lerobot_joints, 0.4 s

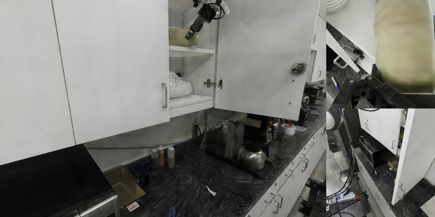R joints -23 16 7 -78 34 114 113, 735 -100 837, 49 41 -77, 64 -77 0, 78. Camera 147 513 685, 77 -59 -23, -61 -79 -2
{"j1.pos": -22.8, "j2.pos": 16.3, "j3.pos": 6.6, "j4.pos": -78.1, "j5.pos": 33.5, "j6.pos": 114.0, "j7.pos": 113.0, "grip.pos": 89}

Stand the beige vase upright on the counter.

{"j1.pos": -22.8, "j2.pos": 16.1, "j3.pos": 6.6, "j4.pos": -77.3, "j5.pos": 33.6, "j6.pos": 113.1, "j7.pos": 113.4, "grip.pos": 43}
